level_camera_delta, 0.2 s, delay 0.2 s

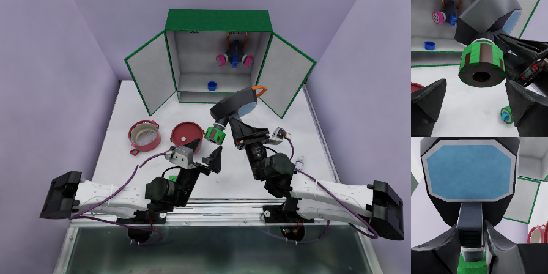R 95 520 350, -23 -22 95, 5 97 24, 26. L 5 539 275, 40 -24 89, 85 -28 -46, 80. Camera 850, 0 87 49, 100 0 0

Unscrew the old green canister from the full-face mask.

R500500500500500500474 L513495513501504500501
